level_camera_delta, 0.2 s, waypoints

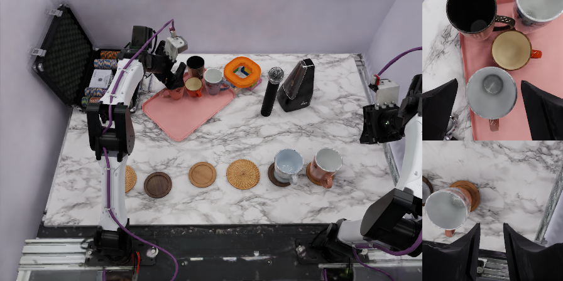R 438 749 436, -11 87 48, 98 1 19, 30. L -126 839 742, 61 64 47, 60 3 -80, 83. Camera 947, 0 87 49, 100 0 0

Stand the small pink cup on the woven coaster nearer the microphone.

R500500500500500500501 L501533500494500501501
